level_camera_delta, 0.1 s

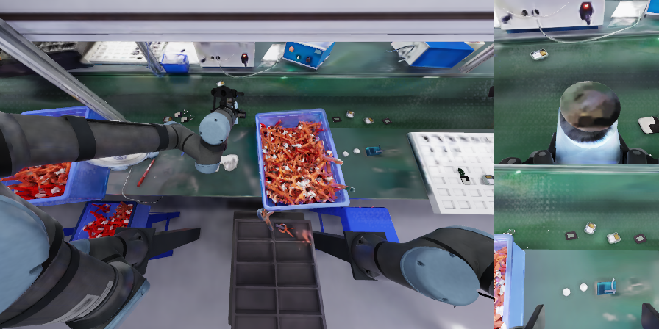R 543 211 245, 2 87 49, 100 -2 0, 88. L -76 489 463, 4 61 79, 100 1 -7, 51. Camera 648, -1 93 37, 100 1 0

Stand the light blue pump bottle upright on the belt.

L501495501500499500460
